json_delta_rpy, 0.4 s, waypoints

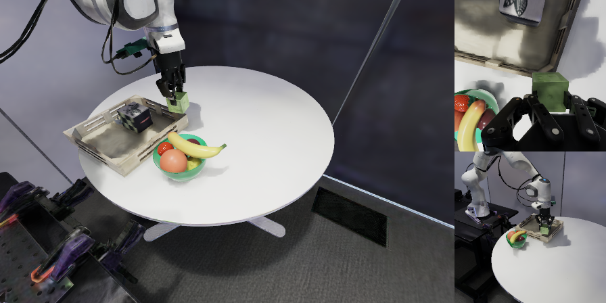R 642 15 129, 3 1 -100, 97 26 3, 45. Camera 241 -429 458, 60 36 -71, 53 -85 1

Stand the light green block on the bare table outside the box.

{"arm": {"position": {"x": 36.8, "y": -76.7, "z": -30.2}, "rotation": {"roll": -0.8, "pitch": 1.4, "yaw": 0.1}, "grip": 0.06}}
